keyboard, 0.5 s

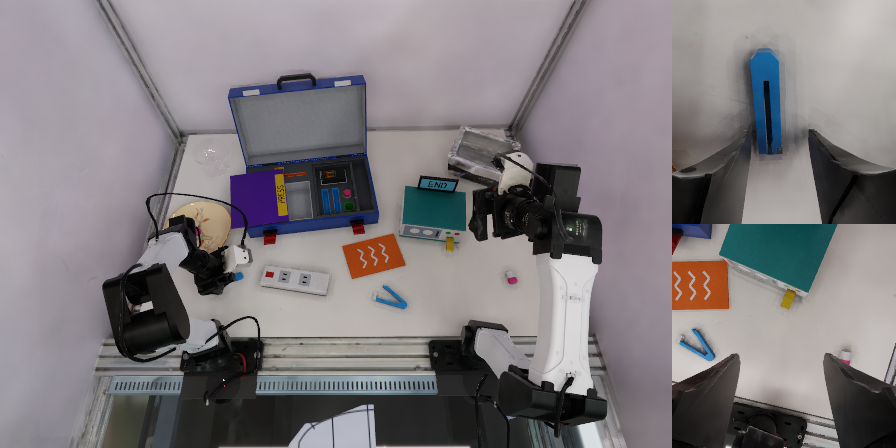R 301 676 397, -18 71 68, 97 0 25, 65. L -344 941 368, 33 94 7, 28 -3 -96, 44. Camera 962, -2 86 50, 100 3 0

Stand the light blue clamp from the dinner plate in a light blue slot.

L> x1
